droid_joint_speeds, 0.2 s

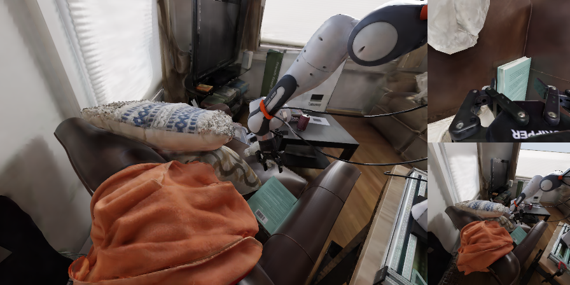R joints 5 65 -10 -94 11 128 -104, 486 -62 103, -48 -2 -88, -88 -4 48, 77. Camera 235 619 717, 57 -58 -58, -68 -73 7

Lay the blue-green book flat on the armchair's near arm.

[-0.01, 0.12, 0.02, 0.00, 0.02, 0.12, -0.01, 0.12]
